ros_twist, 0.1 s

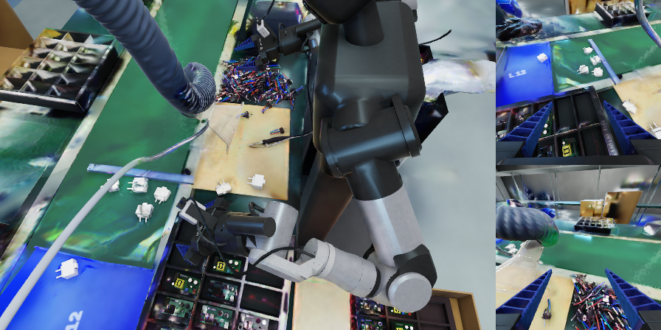R 346 -314 205, 93 26 -25, 27 -96 0, 103. L 337 329 182, 78 -19 -60, -23 -97 2, 103. Camera 141 579 916, 10 -53 -84, -98 -19 0

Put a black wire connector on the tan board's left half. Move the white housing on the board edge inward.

right_twist: {linear: {x: -0.009, y: -0.002, z: -0.011}, angular: {x: 0.13, y: 0.19, z: -0.09}}
right_gripper: {position: 0.103}
left_twist: {linear: {x: -0.009, y: -0.048, z: -0.026}, angular: {x: 0.06, y: 0.09, z: -0.15}}
left_gripper: {position: 0.103}
